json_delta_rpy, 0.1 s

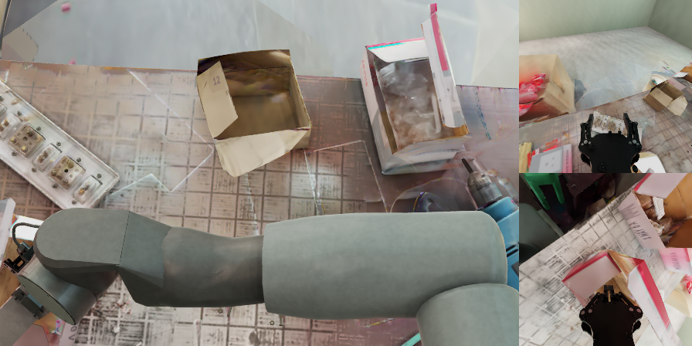R 282 256 45, 5 40 -91, 58 74 36, 4. L 471 333 212, 80 -23 -56, -26 -96 2, 70. Camera 149 -22 949, 31 3 -95, 9 -100 0

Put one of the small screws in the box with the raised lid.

{"right": {"position": {"x": 1.4, "y": 0.9, "z": -1.4}, "rotation": {"roll": -0.1, "pitch": -0.3, "yaw": 0.1}, "grip": 0.00}}
